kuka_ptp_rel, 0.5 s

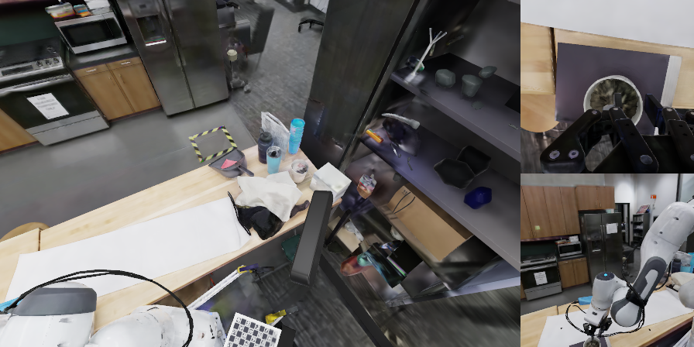R joints -44 -7 96 -149 3 162 -117, 320 376 141, 19 12 -97, -22 -96 -16, 30. Camera -149 -203 1116, 45 -35 -82, -62 -78 0

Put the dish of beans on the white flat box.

PTP_REL {A1 24.37, A2 -15.88, A3 -24.10, A4 1.15, A5 23.72, A6 -14.33, A7 -18.81}
